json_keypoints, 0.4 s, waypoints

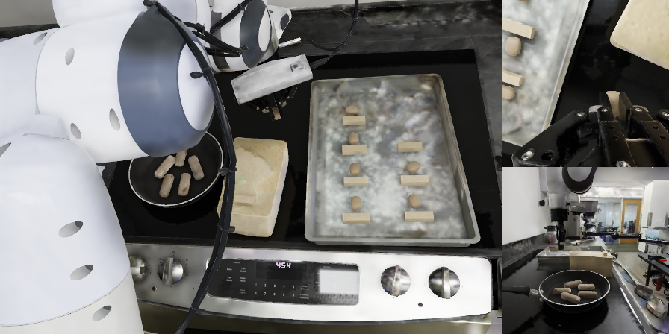R 669 -31 108, 0 -9 -100, -36 93 -8, 14. Camera -4 -208 872, 56 22 -80, 14 -98 -17
{"arm": {"points": [668.9, -20.5, 227.4, 675.6, -46.9, 109.3, 663.4, -14.9, 106.4]}}

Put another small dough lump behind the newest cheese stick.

{"arm": {"points": [677.4, -185.0, 205.3, 678.6, -206.5, 86.8, 675.8, -186.6, 84.9]}}
